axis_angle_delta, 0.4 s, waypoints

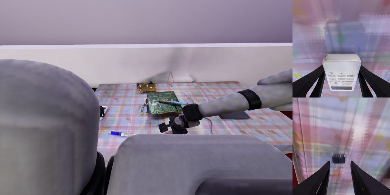R 270 -116 24, 1 -1 -100, 98 20 1, 39. L 385 411 16, 16 -1 -99, 6 100 0, 58. Base. Camera 60 60 547, 69 1 -72, 1 -100 0

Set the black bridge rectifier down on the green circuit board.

right position: -0.2 0.0 -1.5; rotation: 0.65 0.76 -0.06 0.3; gripper: 4.0
left position: 0.0 0.1 0.0; rotation: 0.27 0.93 -0.26 0.1; gripper: 4.2
base: 0.0 0.0 0.0
